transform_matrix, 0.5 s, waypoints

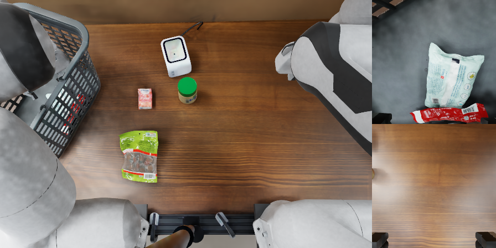R 335 -257 338, 0 2 -100, -2 -100 -2, 78. L 413 486 138, -37 -10 -92, 67 -72 -19, 77. Camera 26 26 902, 32 2 -95, 0 -100 -2
right matrix: 1.000 -0.016 0.003 0.335 -0.016 -1.000 0.024 -0.257 0.003 -0.024 -1.000 0.338; gripper: 0.078
left matrix: 0.644 0.671 -0.368 0.413 0.689 -0.718 -0.105 0.486 -0.334 -0.186 -0.924 0.138; gripper: 0.077

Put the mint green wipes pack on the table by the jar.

left matrix: 0.666 0.667 -0.334 0.422 0.669 -0.732 -0.128 0.491 -0.330 -0.138 -0.934 0.111; gripper: 0.078
